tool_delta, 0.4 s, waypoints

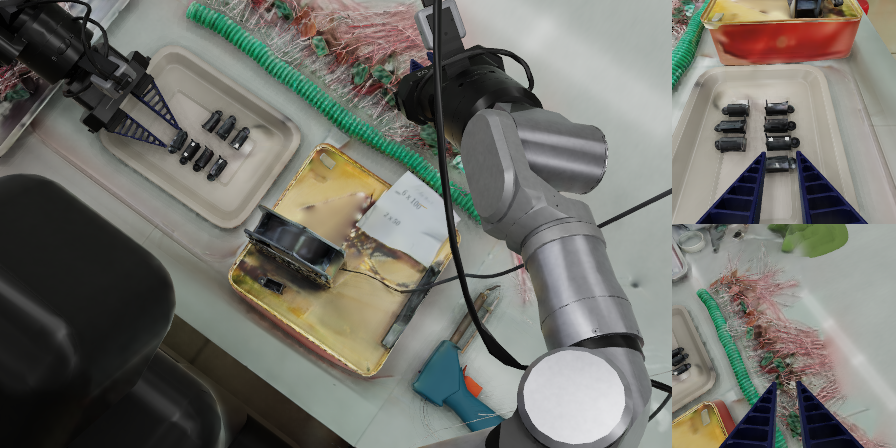R 103 978 371, -29 71 64, 91 1 41, 20. L -233 1155 331, 71 50 -49, -57 0 -82, 29. Camera 1197, 0 98 17, 100 0 0

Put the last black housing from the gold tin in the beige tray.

R500500500500500500499 L603603561535522484498
